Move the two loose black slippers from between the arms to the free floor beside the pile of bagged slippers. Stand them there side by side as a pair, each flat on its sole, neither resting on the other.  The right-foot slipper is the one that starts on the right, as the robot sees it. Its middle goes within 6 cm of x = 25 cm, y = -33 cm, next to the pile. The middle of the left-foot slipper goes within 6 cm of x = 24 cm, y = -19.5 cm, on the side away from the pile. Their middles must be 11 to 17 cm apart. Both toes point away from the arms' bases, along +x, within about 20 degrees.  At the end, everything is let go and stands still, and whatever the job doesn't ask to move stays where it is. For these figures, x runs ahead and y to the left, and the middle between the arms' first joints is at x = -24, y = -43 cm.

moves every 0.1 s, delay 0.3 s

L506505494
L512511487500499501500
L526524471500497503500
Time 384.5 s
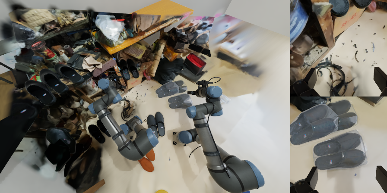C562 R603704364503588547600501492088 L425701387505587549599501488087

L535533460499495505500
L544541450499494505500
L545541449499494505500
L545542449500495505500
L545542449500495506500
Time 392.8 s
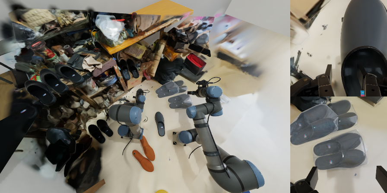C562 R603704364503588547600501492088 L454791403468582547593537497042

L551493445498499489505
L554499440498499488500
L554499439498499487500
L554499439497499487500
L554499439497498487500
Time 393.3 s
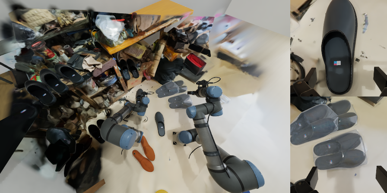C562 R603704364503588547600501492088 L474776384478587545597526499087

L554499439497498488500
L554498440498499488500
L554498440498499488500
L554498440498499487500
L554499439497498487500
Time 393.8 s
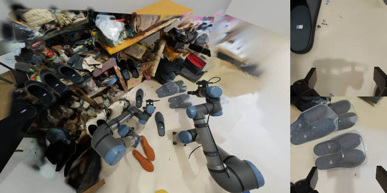C562 R603704364503588547600501492088 L498775356494591541600506501087

L554499439497499487500
L551499444497499489500
L547499448498499490500
L533499463498499493500
L523500474499499495500
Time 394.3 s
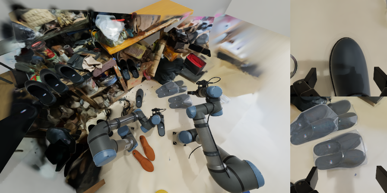C562 R603704364503588547600501492088 L520775332510592538599488503087

L509500489
L505500494
hold
hold
L503507491500500500460
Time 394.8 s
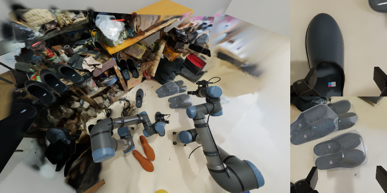C562 R603704364503588547600501492088 L534774316520591536597477505087

L507514483500500500460
L511529481500500500460
L512539485500499500477
L512546495500499500493
L511546501
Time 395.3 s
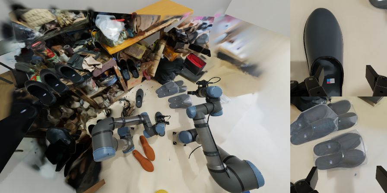C562 R603704364503588547600501492088 L536777313520591536597477505059

L507536505500500501460
L504527504500501501460
L502511502500501500460
L500505502500500500476
L500499500499500500493
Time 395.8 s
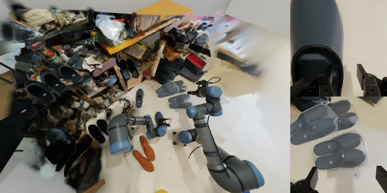C562 R603704364503588547600501492088 L541795311520591537597477505032

hold
L500487500
L500476500
L501452501
L501439501
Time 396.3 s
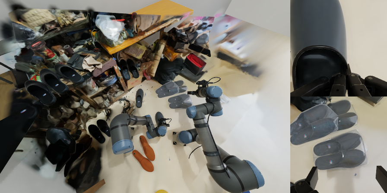C562 R603704364503588547600501492088 L541797312520591536597477505002

L501444501
L500461500
L500484500
L500492500
hold
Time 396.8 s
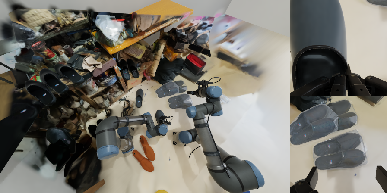C562 R603704364503588547600501492088 L541777312520591536597477505002

hold
L496500509
L493500517500501500498
L483499539500504500498
L477499554500506499498
L470499569500507499498
